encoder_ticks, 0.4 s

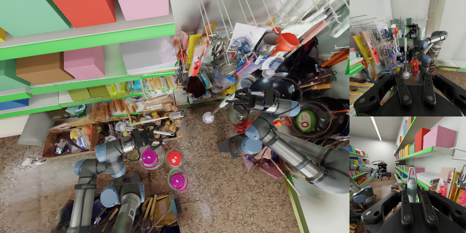R joints -64 -49 -141 9 125 -1, 286 -318 931, 48 87 -1, 88 -48 0, 27. L joints -105 -65 -129 -32 23 42, 239 28 869, 3 -96 -28, -100 -3 0, 53. Camera 144 12 1637, 20 -7 -98, -32 -95 0
1314,1487,447,2154,3475,2032,27,857,1307,583,1689,2309,2528,53

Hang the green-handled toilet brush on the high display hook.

1020,1500,442,2153,3531,2037,0,856,1306,582,1692,2309,2526,52
